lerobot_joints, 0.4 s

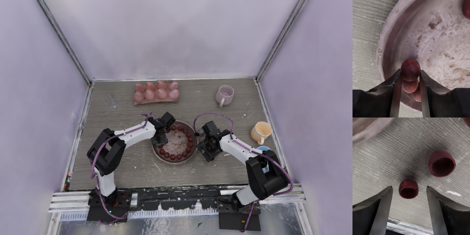R joints 27 91 50 -39 -2 -13, 232 -187 34, 14 11 -98, 64 -77 0, 55. L joints -39 109 72 -45 -13 -60, 286 91 37, 25 9 -96, 39 -92 2, 28. Camera -105 -13 1002, 50 2 -86, 5 -100 0
{"right_j1.pos": 26.9, "right_j2.pos": 91.1, "right_j3.pos": 50.4, "right_j4.pos": -39.1, "right_j5.pos": -1.8, "right_j6.pos": -12.6, "right_grip.pos": 62, "left_j1.pos": -38.8, "left_j2.pos": 108.7, "left_j3.pos": 72.1, "left_j4.pos": -44.7, "left_j5.pos": -13.0, "left_j6.pos": -60.4, "left_grip.pos": 31}

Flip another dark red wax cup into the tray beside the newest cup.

{"right_j1.pos": 26.8, "right_j2.pos": 91.1, "right_j3.pos": 48.7, "right_j4.pos": -37.5, "right_j5.pos": -1.9, "right_j6.pos": -12.8, "right_grip.pos": 63, "left_j1.pos": -38.7, "left_j2.pos": 108.8, "left_j3.pos": 70.1, "left_j4.pos": -43.4, "left_j5.pos": -12.8, "left_j6.pos": -60.4, "left_grip.pos": 26}
